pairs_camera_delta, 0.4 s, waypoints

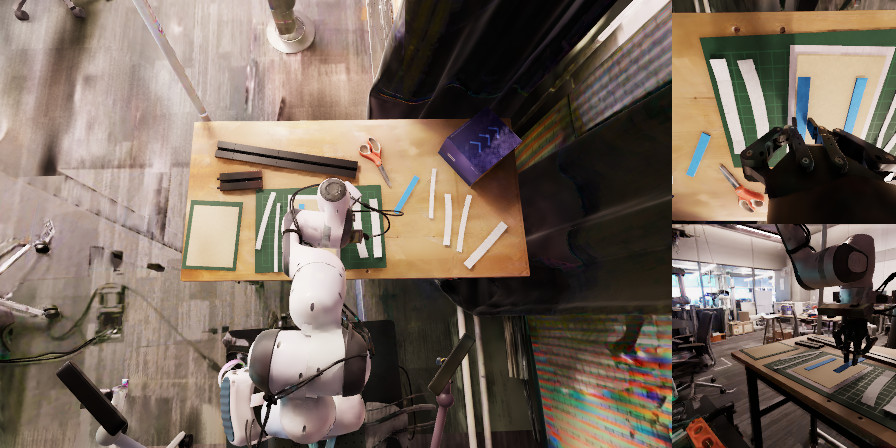R -6 -2 1288, -3 25 97, -100 -2 -2, 19. Camera 1308, 0 -24 -97

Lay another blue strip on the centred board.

position x=-54 y=+8 z=-7 rotation rx=+0.5 ry=+1.5 rz=-0.2 grip=-18
